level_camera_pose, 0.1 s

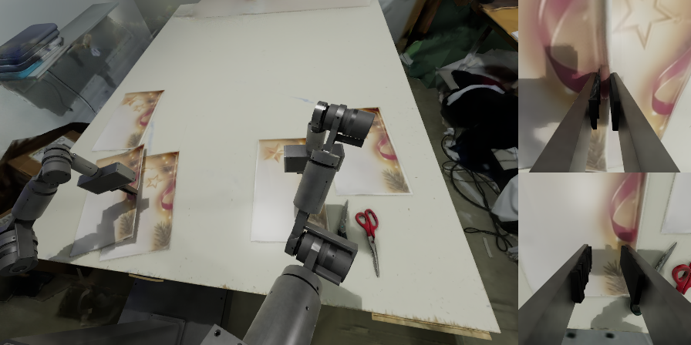R 96 639 360, 0 100 0, 100 0 -5, 27. L -624 716 392, 14 99 4, 97 -14 21, 8. Camera 776, -10 84 53, 99 12 0
R524660340500600500600500495027 L344679348514599504597486521008

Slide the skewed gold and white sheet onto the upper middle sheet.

L369681343521598504597479515000
